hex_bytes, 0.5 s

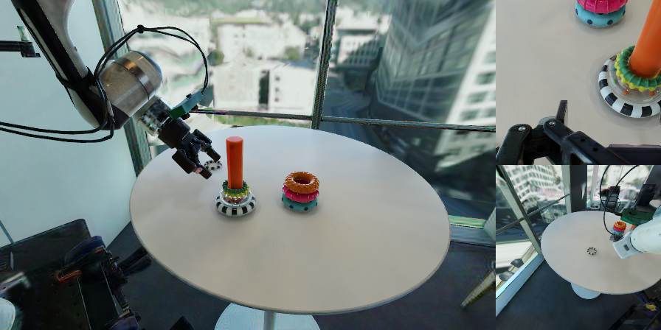R -86 333 588, 72 68 -9, -15 3 -99, 88. Camera 417, 0 48 88, 100 -1 0

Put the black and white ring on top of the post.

51C2CB6A87F48067F4000
